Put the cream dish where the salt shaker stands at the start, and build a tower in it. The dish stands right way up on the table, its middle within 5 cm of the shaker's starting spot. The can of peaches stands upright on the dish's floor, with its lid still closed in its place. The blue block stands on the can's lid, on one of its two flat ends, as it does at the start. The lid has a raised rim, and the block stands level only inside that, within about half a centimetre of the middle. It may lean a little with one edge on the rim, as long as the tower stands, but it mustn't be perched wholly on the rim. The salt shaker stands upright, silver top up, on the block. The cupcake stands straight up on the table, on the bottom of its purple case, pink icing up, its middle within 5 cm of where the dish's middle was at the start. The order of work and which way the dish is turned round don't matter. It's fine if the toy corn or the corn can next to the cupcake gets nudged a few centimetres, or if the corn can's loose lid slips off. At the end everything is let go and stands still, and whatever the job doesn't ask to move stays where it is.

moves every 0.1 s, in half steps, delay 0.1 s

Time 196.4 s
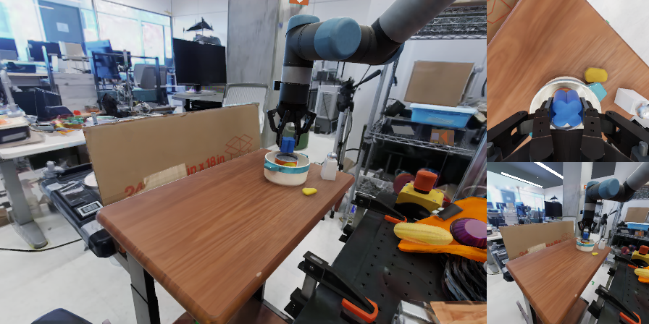C522 R529548411500600499600500507034

R498490471502490501490
R497490488
R497490497
R496492498
R497494501
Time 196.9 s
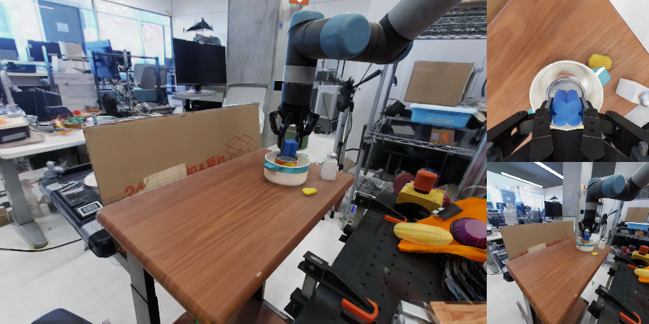C522 R529548405500600499599500514034

R499496502
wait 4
R499508502
R499514502
R499520502
R499526502
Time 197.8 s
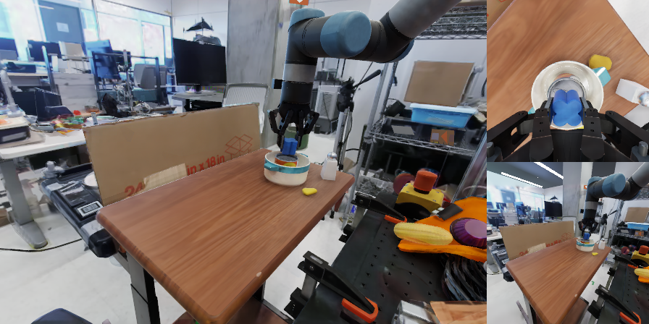C522 R528547405500600500599500514034

R500528500
R501532498
R502528496
R502526496
R502522496
